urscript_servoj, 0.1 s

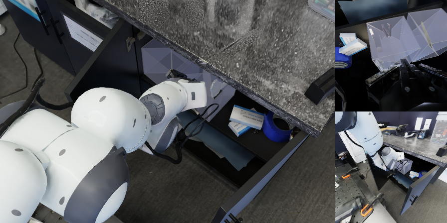R joints 5 86 2 -71 -7 204 19, 793 117 -184, 70 16 -69, 3 97 25, 1. Camera 292 -200 733, 36 30 -88, 64 -77 0
servoj([0.0851, 1.5021, 0.0347, -1.2345, -0.1220, 3.5624, 0.3286])
rq_move(253)

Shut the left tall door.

servoj([0.1372, 1.1186, -0.0003, -1.7166, -0.1103, 3.4471, 0.3262])
rq_move(255)
